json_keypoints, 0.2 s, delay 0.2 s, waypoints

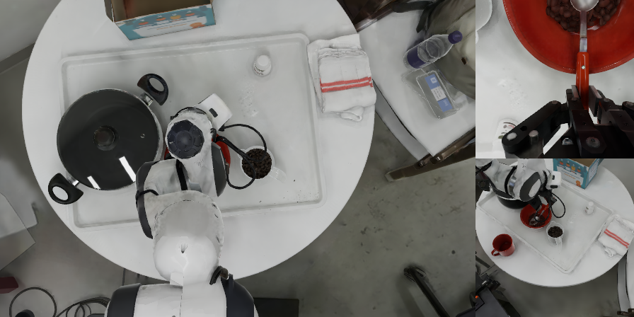R 664 26 80, 26 -1 -97, 4 100 0, 17. Camera 456 -77 1485, 8 1 -100, 4 -100 0
{"arm": {"points": [633.1, 27.4, 195.9, 663.2, 7.6, 80.0, 664.7, 44.3, 79.9]}}

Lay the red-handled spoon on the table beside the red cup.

{"arm": {"points": [651.2, 27.8, 238.2, 662.4, 16.9, 118.8, 663.2, 36.9, 118.7]}}
